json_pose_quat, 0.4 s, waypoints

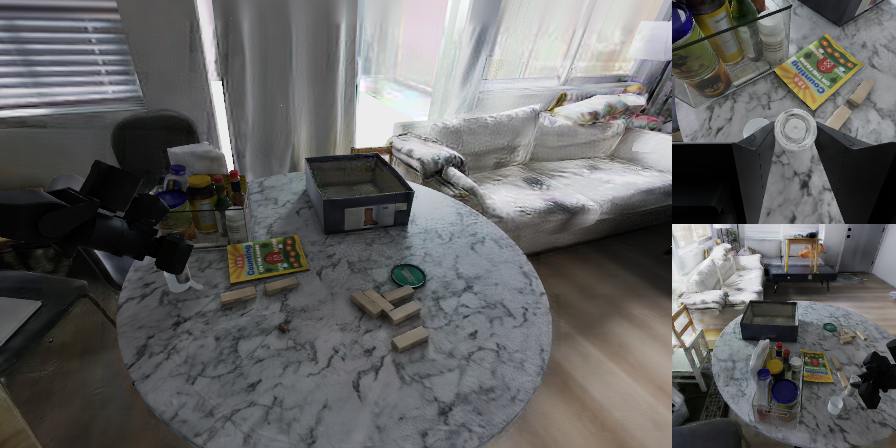R 380 41 139, 67 13 -73, 18 -98 0, 30. Camera 136 -512 561, 69 46 -56, 57 -82 3
{"arm": {"position": [0.380, 0.041, 0.139], "rotation": [0.034, -0.926, -0.086, -0.366], "gripper": 0.030}}

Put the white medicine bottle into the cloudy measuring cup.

{"arm": {"position": [0.385, 0.061, 0.139], "rotation": [0.039, -0.925, -0.096, -0.366], "gripper": 0.025}}
